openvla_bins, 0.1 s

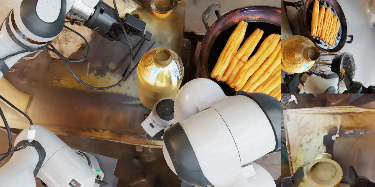R 86 122 1106, 1 21 98, -100 -6 2, 89. L 0 -152 717, 74 30 60, 63 2 -78, 89. Camera 1106, 0 -35 -94

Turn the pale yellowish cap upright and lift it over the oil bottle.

128 128 129 128 128 128 255 127 129 128 128 128 128 255
